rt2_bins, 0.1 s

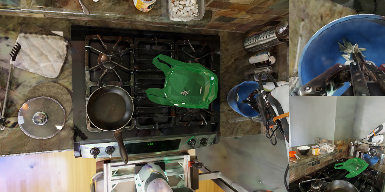R 412 -486 96, -3 1 -100, 95 31 -2, 6. Camera 452 209 770, -1 -21 -98, 0 -98 21

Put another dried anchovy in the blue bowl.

0 128 128 123 129 128 128 255
